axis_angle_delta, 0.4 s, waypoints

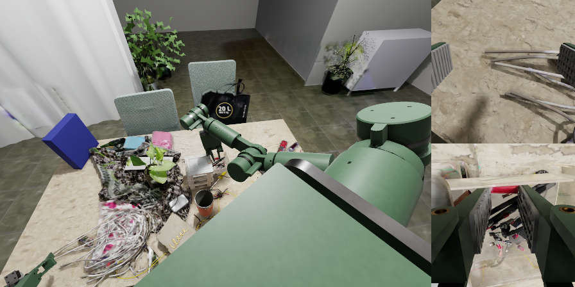R 551 -423 128, -11 -13 -99, -48 -86 17, 24. L 608 417 126, 73 0 -69, 0 -100 0, 85. Base. Head -40 49. Camera 102 -41 920, 51 -43 -75, -64 -76 0

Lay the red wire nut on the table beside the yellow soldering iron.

right position: -0.3 -0.1 1.3; rotation: -0.02 0.76 -0.64 0.2; gripper: 2.0
left position: 0.0 0.0 0.0
base: 0.0 0.0 0.0
